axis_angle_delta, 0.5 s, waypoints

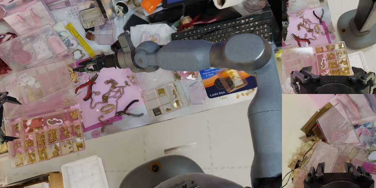R 615 154 113, 32 87 -37, 58 -49 -66, 49. L 436 355 286, -10 -27 -96, -94 33 1, 102. Camera 187 58 1074, 24 -9 -97, -37 -93 0

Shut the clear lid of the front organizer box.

right position: 0.8 1.8 -1.1; rotation: -0.90 -0.21 0.37 2.2; gripper: 5.0
left position: 0.0 0.0 0.0; rotation: 0.78 -0.62 -0.10 0.6; gripper: 10.3
